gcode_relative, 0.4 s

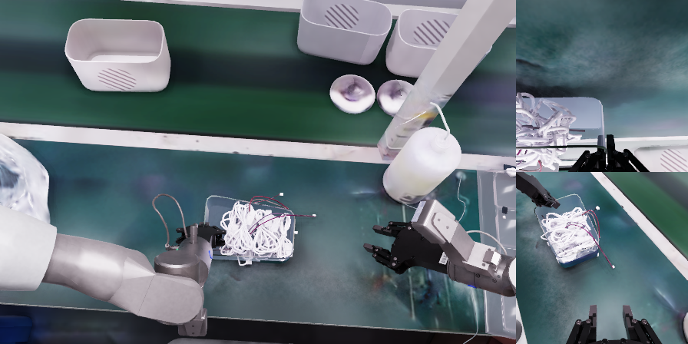R 375 -214 121, 37 67 -64, 88 -48 1, 31. L 399 100 48, 56 2 -83, -3 100 1, 2. Camera 160 10 868, 40 -1 -91, 6 -100 3

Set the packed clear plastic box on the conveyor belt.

T1 G91 G1 X0.0 Y0.0 Z0.0 A0.0 B0.0 C0.0 S30.4
T2 G91 G1 X51.3 Y3.7 Z14.2 A0.0 B0.0 C0.0 S0.0
